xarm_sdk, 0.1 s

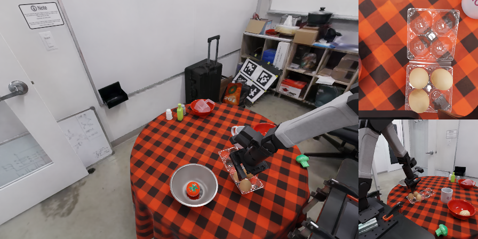R 352 30 101, 33 -12 -94, -37 -93 -1, 67. Camera 218 494 747, 59 -51 -63, -68 -73 -5
arm.set_servo_cartesian([352.4, 30.2, 101.1, -179.3, -20.3, -22.2])
arm.set_gripper_position(766)

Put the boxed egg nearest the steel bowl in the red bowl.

arm.set_servo_cartesian([347.5, 28.4, 77.0, -180.2, -18.8, -21.4])
arm.set_gripper_position(786)
